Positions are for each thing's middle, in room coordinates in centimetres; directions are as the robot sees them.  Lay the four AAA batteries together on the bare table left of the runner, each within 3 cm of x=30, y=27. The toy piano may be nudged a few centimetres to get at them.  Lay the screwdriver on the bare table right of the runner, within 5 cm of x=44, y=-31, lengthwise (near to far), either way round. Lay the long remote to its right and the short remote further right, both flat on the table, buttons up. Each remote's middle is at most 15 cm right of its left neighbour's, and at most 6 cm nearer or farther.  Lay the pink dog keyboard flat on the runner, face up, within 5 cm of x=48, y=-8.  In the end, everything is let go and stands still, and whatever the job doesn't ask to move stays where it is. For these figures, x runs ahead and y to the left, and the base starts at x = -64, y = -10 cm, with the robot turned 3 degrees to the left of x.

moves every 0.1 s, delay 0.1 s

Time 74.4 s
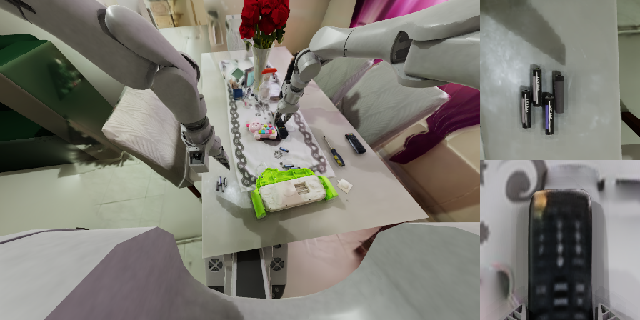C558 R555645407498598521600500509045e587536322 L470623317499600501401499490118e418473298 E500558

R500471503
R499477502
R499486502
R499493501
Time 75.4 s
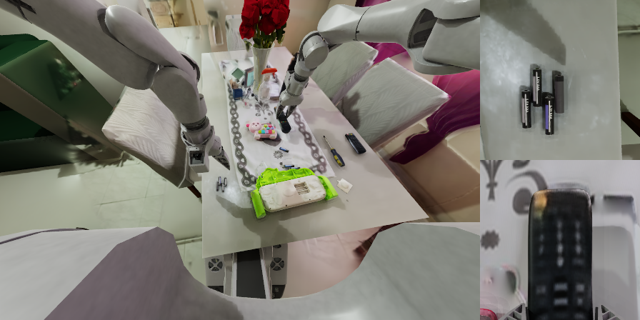C558 R556635407498598521600500509045e589531322 L470623317499600501401499490118e418473298 E500558

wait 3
R508500495
R517500490
R535500484
R549501478
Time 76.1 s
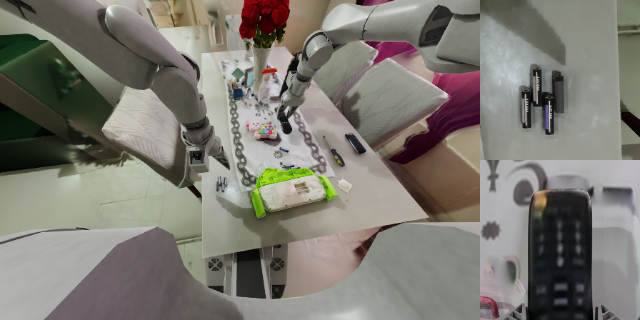C558 R558635404496598520600502510045e594530319 L470623317499600501401499490118e418473298 E500558

R559500472
R562500469
R564500468e543506459
R564501466e538509458
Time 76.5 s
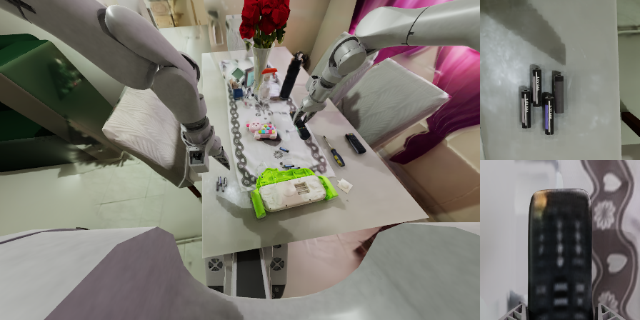C558 R580634394497598521600501510045e611528308 L470623317499600501401499490118e418473298 E500558

R564505462
R563504461499500500500
R563501464
R563502463
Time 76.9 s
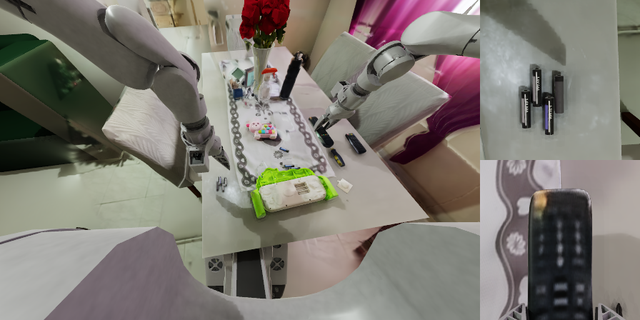C558 R604634381497598521599501511045e623530292 L470623317499600501401499490118e418473298 E500558

R561502464
R559502464
R546511471
R534519478500500500500
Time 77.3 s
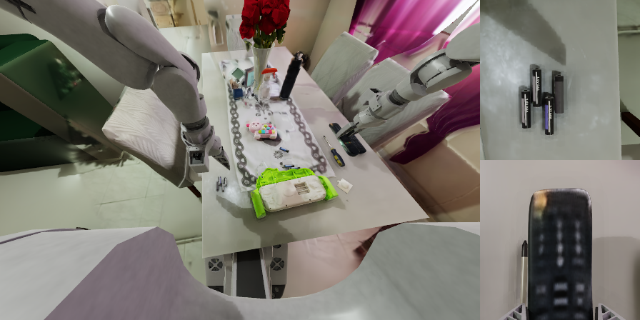C558 R630635367497598521599501510045e629532278 L470623317499600501400499490118e418473298 E500558

R519524488
R508527493
R504524496
R502520496
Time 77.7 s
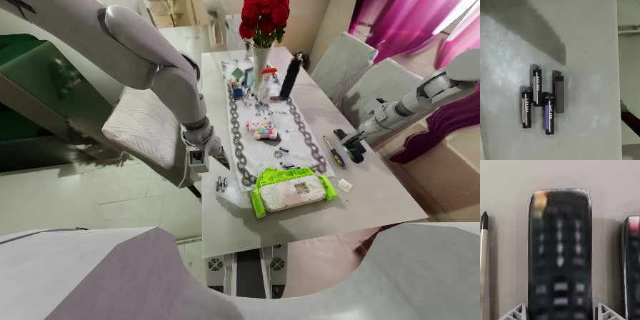C558 R634643365497598522599501511045e630535274 L470623317499600501401499490118e418473298 E500558

R501514497
R501510497
R501506497
R501505497
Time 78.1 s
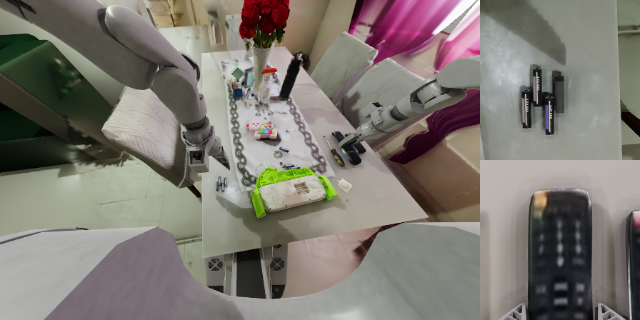C558 R635646365497598522599500511045e630535275 L470623317499600501401499490118e418473298 E500558

R501504497
R500504497
R500504497
R500504497
R500503498
hold
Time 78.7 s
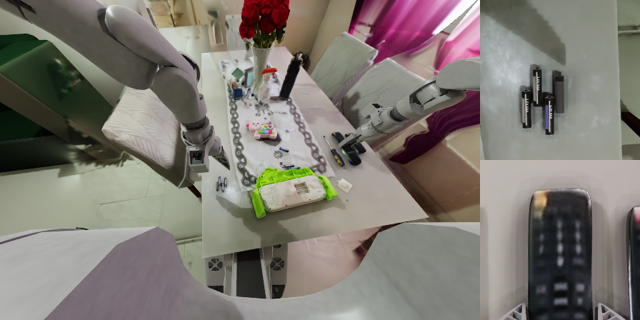C558 R635647364497598521599500511045e630536275 L470623317499600501401499490118e418473298 E500558

hold
hold
hold
R500500500500500500516
R500500500500500500516
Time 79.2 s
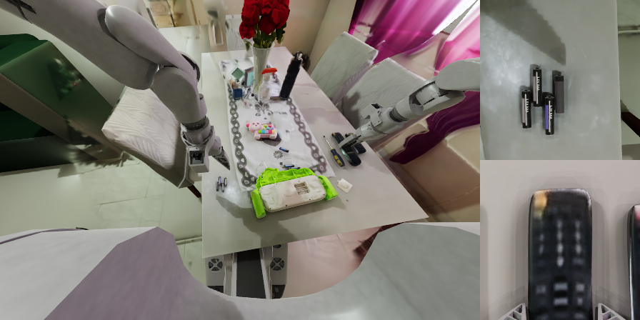C558 R635647364497598521599500511049e630536274 L470623317499600501401499490118e418473298 E500558

R500500500500500500511
hold
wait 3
R500490500
R501480500
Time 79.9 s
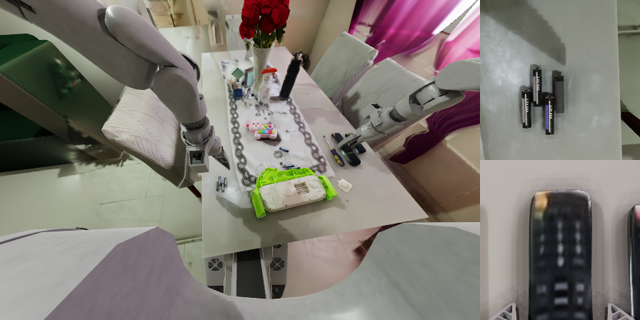C558 R634647364497598521599501511059e630535274 L470623317499600501401499490118e418473298 E500558

R498463503500499499500
R495451505500497499500
R475457512500487498540
R455467517499479498540
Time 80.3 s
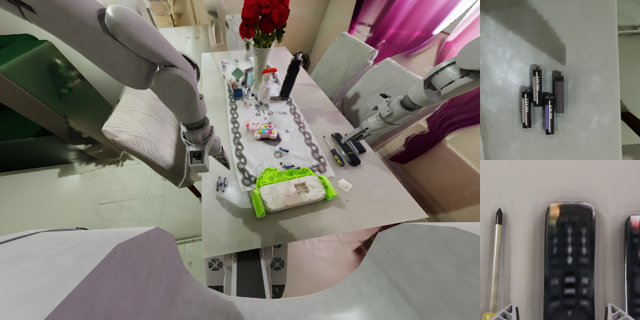C558 R632634364497598520599500515068e630532275 L470623317499600501400499490118e418473298 E500558

R441478520498474498526
R439485522498473498508
R438489521498472498500
R438490521499472498500
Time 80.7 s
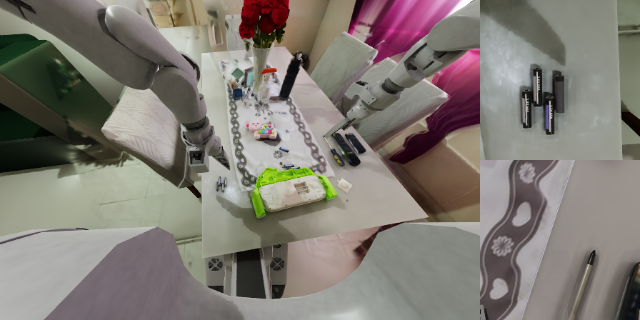C558 R609627370492599514588500548101e627527285 L470623317499600501401499490118e418473298 E500558

R437489521500472499500
R437489521500472500500
R437489521500472500500
R438490522500472500500
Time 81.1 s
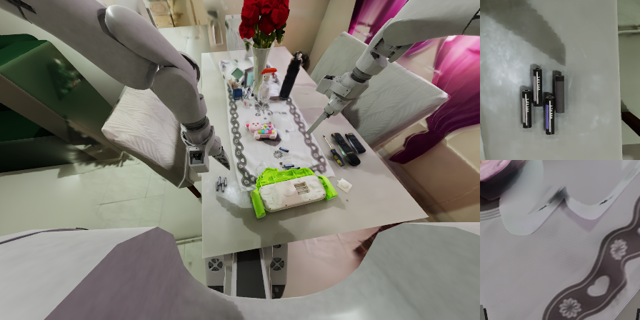C558 R583624376488599509563501578101e619521298 L470623317499600501401499490118e418473298 E500558

R438490522501472500500
R439491521501472500500
R444494517501474500500
R450495515501477501500e471505524
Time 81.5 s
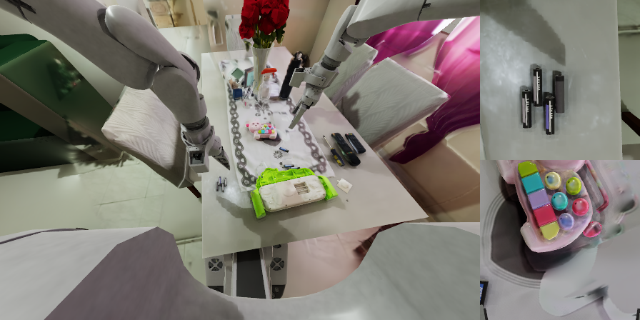C558 R559620384484599504529501596101e608517310 L470623317499600501401499490118e418473298 E500558

R463496511500483501500e478507517
R474499507500489500500
R487499505501494500500
R495499503
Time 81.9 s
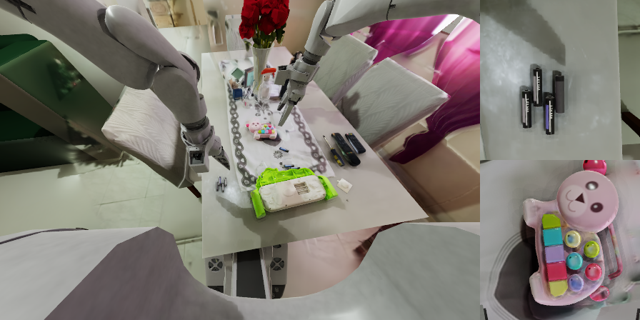C558 R544619387482598501508500600101e600518316 L470623317499600501401499490118e418473298 E500558

R501499502
R501499502
R501499502
R501499502
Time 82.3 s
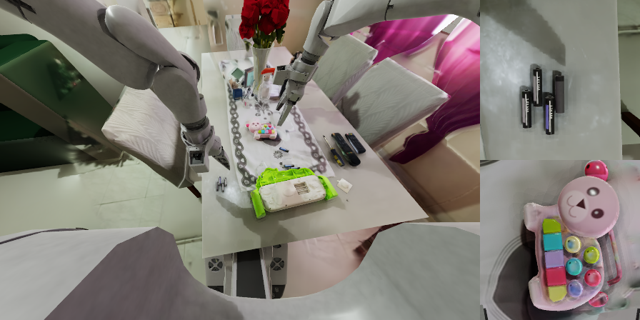C558 R544619388482598501507500600101e600518316 L470623317499600501401499490118e418473298 E500558

hold
hold
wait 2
R493507501500499500500
R485513502500497500500
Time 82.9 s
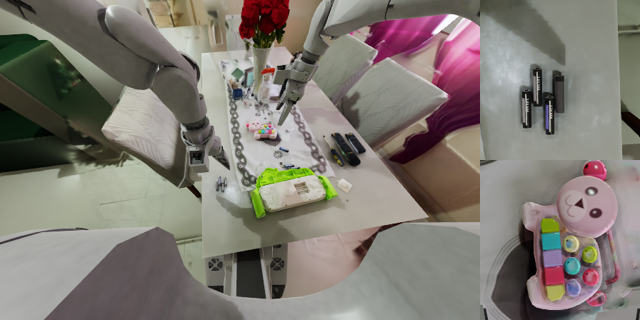C558 R544619388482598501507500600101e598520317 L470623317499600501401499490118e418473298 E500558

R477525503500495500500
R473533503500494500500
R479540501499495499500
R486542500
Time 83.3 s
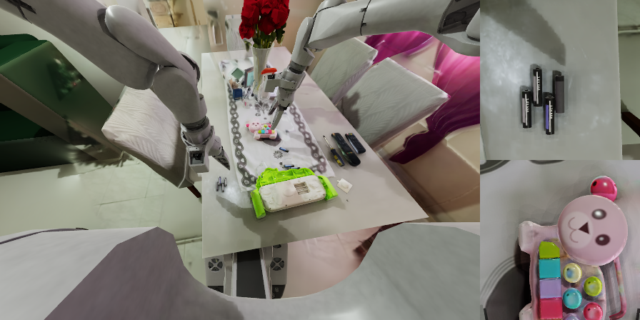C558 R536629389482598500501500600101e593524320 L470623317499600501401499490118e418473298 E500558

R491537500
R493531499
R495523500
R496518499
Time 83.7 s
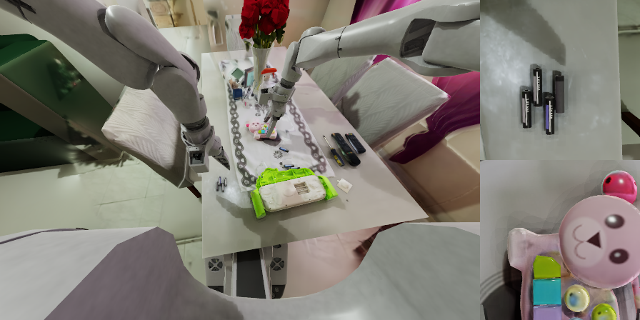C558 R533642389483598499500501600101e589532322 L470623317499600501401499490118e418473298 E500558

R497511500
R498507501
R499503502501500500478
R499501501501500500478
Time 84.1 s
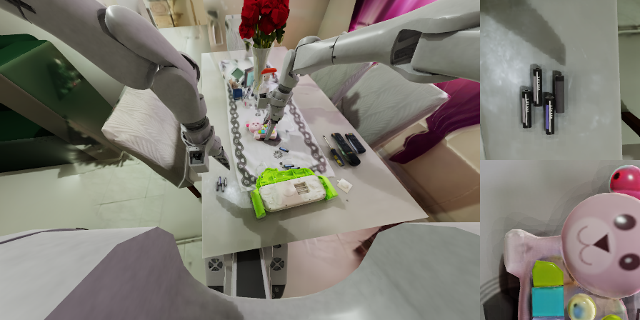C558 R532646389483598499499501600095e587535322 L470623317499600501401499490118e418473298 E500558

R500500501500500500491
hold
hold
hold
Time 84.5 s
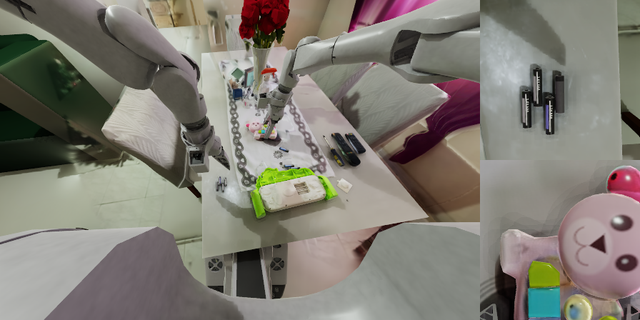C558 R532646389483598499500501600085e587535322 L470623317499600501401499490118e418473298 E500558

R500491500500500500506
R500481500
R501476501
R501475502e506491498
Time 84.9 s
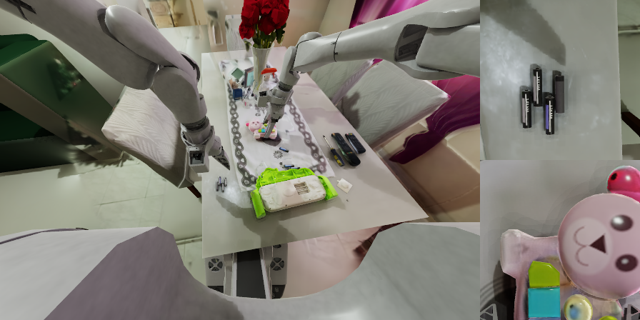C558 R532641389483599499499501600085e588533322 L470623317499600501401499490118e418473298 E500558

R500484501e505496498
R502495501
R502499501
R501498501
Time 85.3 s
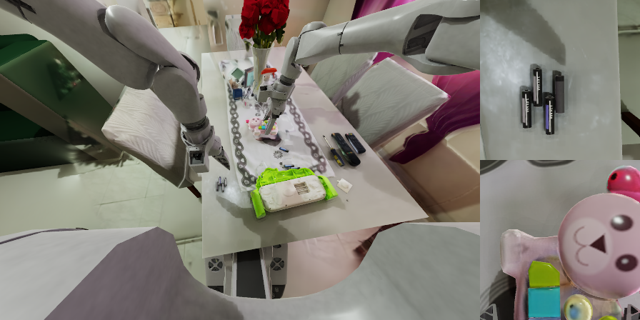C558 R532638389482598499499501600085e589531322 L470623317499600501401499490118e418473298 E500558

R501498501
R502499501
R501499501
hold
R504499499501495499500
R507499496502489499500
R512499491502480498500
R516499489502473497500
R517498487502468498500
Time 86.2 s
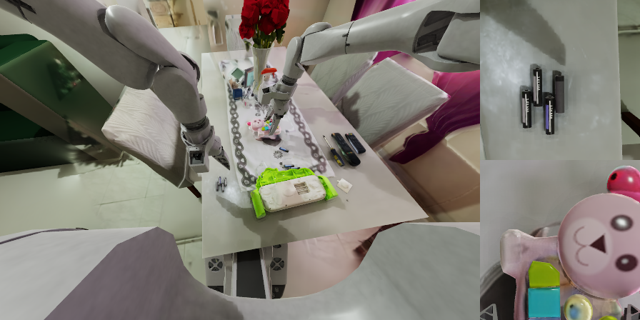C558 R536637387486599499479498598085e592529321 L470623317499600501401499490118e418473298 E500558

R519498485501465498500
R521498484500464497500
R521498485500464497500
R521498485500464498500
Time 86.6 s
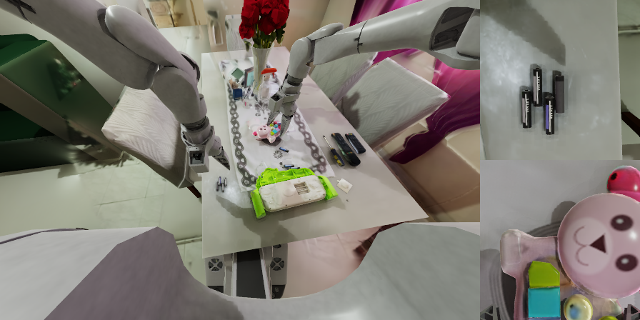C558 R545636381493600494430499572085e596527319 L470623317499600501401499490118e418473298 E500558

R522499484499464499500
R522499484498464499500
R522500483498464499500e496497503
R520502482497463499500e493498504
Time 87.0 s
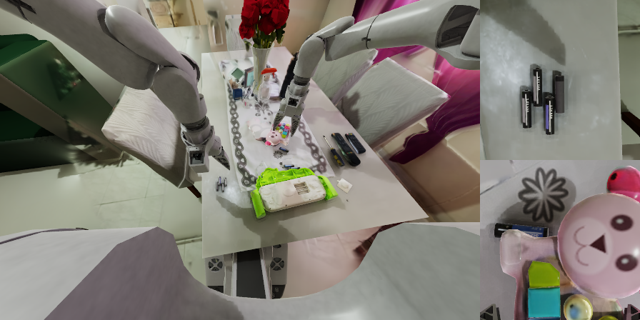C558 R554636377498600492406501535085e597527318 L470623317499600501401499490118e418473298 E500558

R519498484497463499500
R517498485496467500500
R515501483495471501500
R512502484495477501500
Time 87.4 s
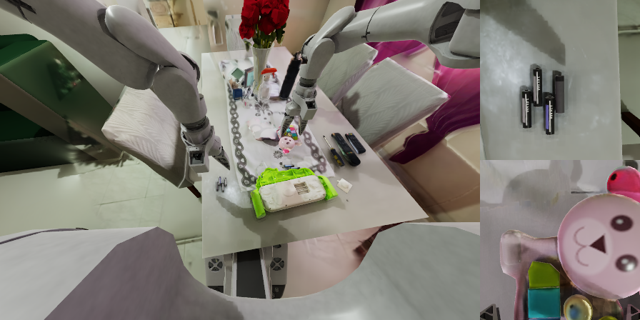C558 R562634373505599490401504486085e594527320 L470623317499600501401499490118e418473298 E500558

R509504484495483500500
R507504487496486500500
R504501490497487501500
R504499493498486501500
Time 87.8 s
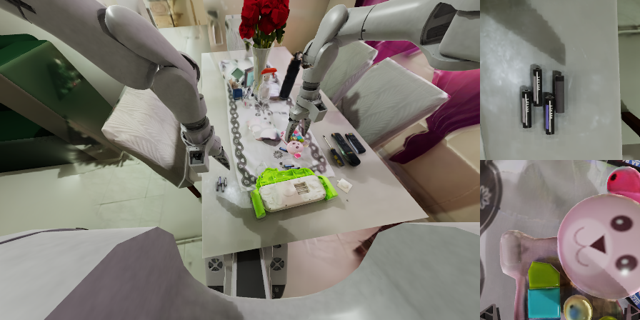C558 R567636369508599487407502462085e592528321 L470623317499600501401499490118e418473298 E500558

R507502492497484501500
R505513492497489500500
R501521493498495500500
R499523494e496500502
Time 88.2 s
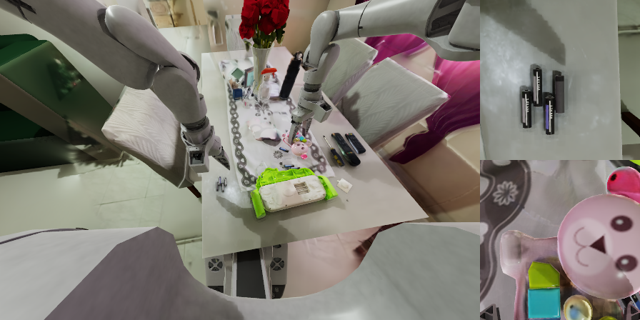C558 R569638368510599487415501447085e591525321 L470623317499600501401499490118e418473298 E500558

R499520494e495495502
R494508501
R495504500
R498503497
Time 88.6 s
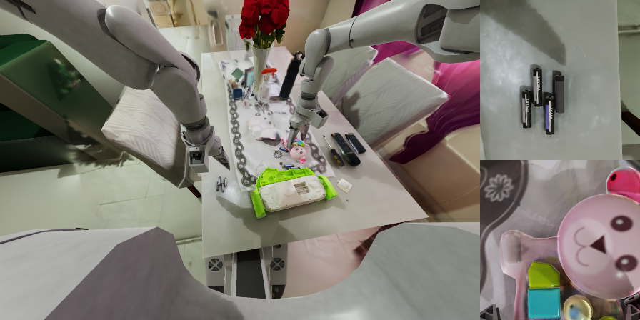C558 R570644367510599486416501446085e590525322 L470623317499600501401499490118e418473298 E500558

R499502497e497494501
R499502496e497494501
R495499500
R496500498
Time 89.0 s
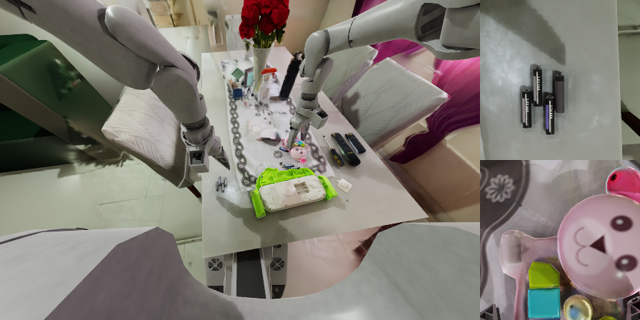C558 R570645367510599486416501446085e590524322 L470623317499600501401499490118e418473298 E500558

R499501497
R500501497
R500501497
hold
hold
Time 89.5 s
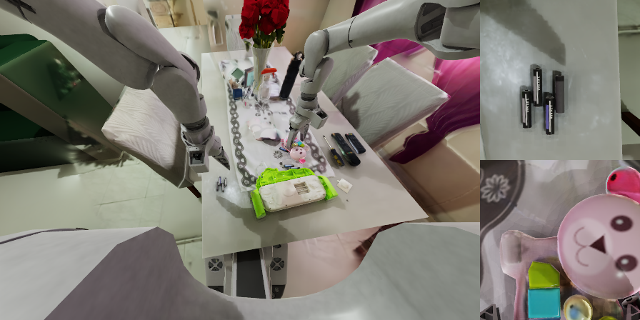C558 R569645366510598486416501446085e589524322 L470623317499600501401499490118e418473298 E500558

hold
hold
hold
R500500501500500500515
R500500501500500500515
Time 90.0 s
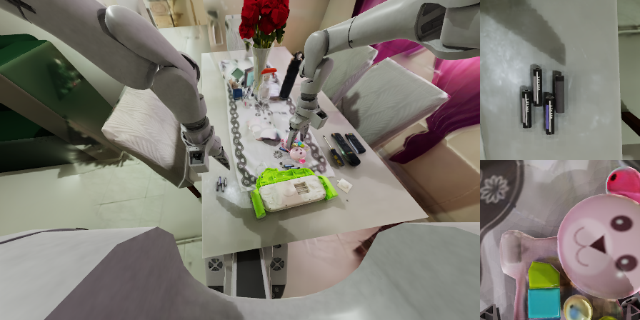C558 R569645366510598485416500446087e590524322 L470623317499600501401499490118e418473298 E500558

R501500501500500500510
hold
R502500501
hold
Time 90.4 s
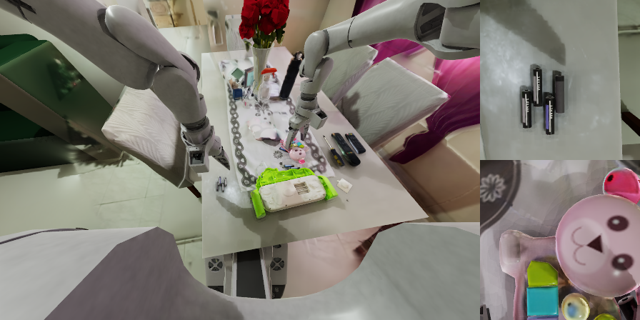C558 R569645366509598485416500446098e589523322 L470623317499600501401499490118e418473298 E500558

hold
R500491501
R499483502
R497468506
R495458508e490466501
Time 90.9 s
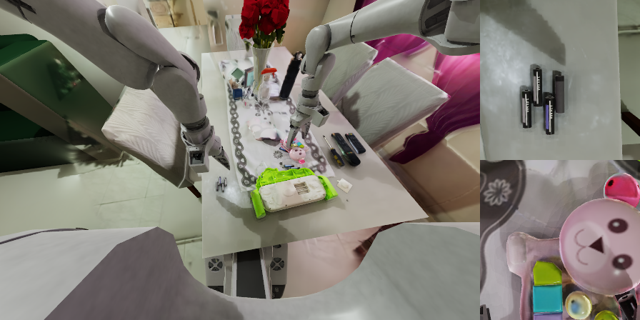C558 R569639366510598485416500446098e588519322 L470623317499600501401499490118e418473298 E500558

R490451515501500500523e481464503
R483447524502499500523
R486457525501499500513
R483468525
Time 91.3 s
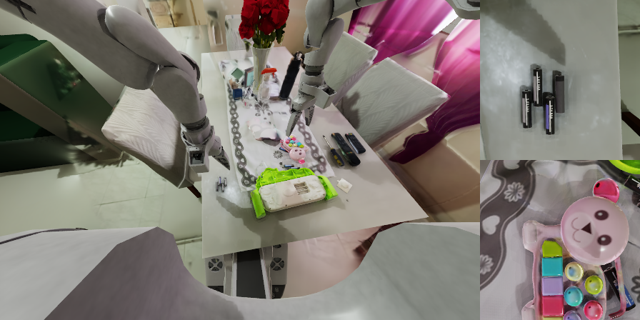C558 R566623372510598485416500446118e582511323 L470623317499600501401499490118e418473298 E500558

R484478521e465494507
R486487515e468496505
R487490513
R494496506
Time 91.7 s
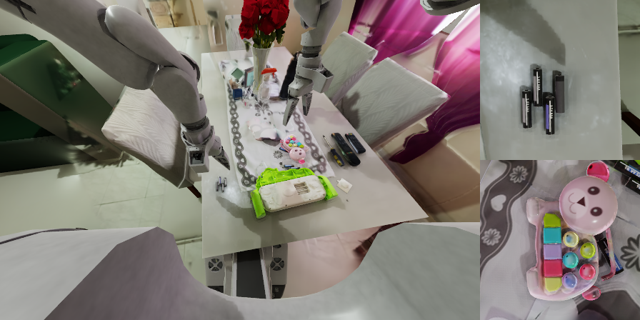C558 R561615379509598485416499447119e571509325 L470623317499600501401499490118e418473298 E500558

hold
hold
hold
hold
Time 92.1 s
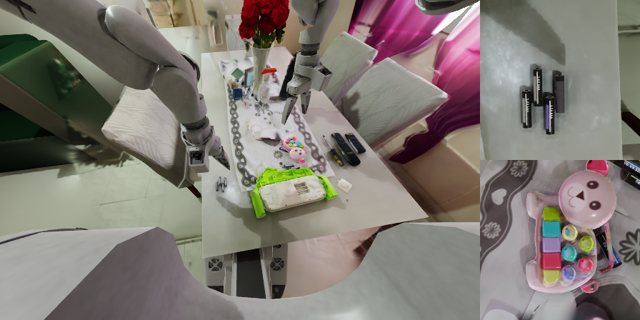C558 R560614380509598485416500446119e570509325 L470623317499600501401499490118e418473298 E500558

hold
hold
hold
hold
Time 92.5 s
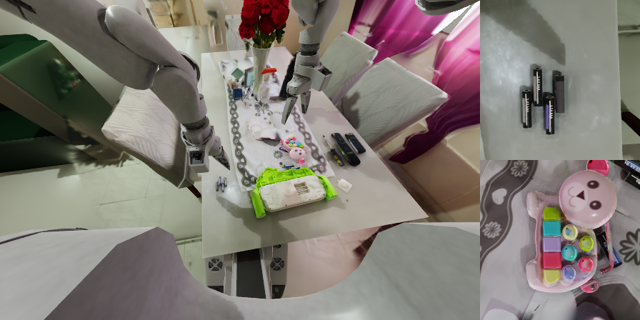C558 R560614380509598485416500446119e570509325 L470623317499600501401499490118e418473298 E500558

hold
hold
hold
hold
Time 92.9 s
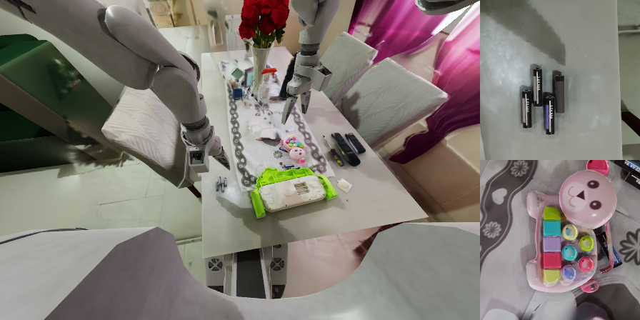C558 R560614380509598485416500446119e570509325 L470623317499600501401499490118e418473298 E500558

hold
hold
hold
hold
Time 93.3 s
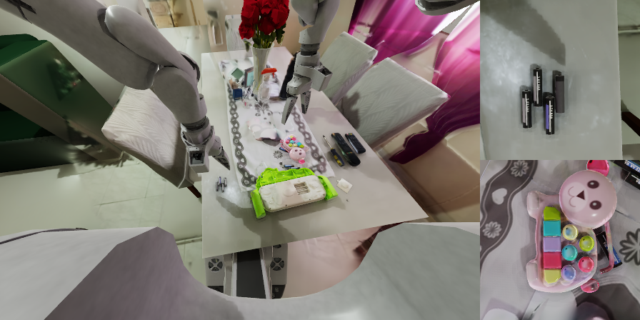C558 R560614380509598485416500446119e570509325 L470623317499600501401499490118e418473298 E500558

done
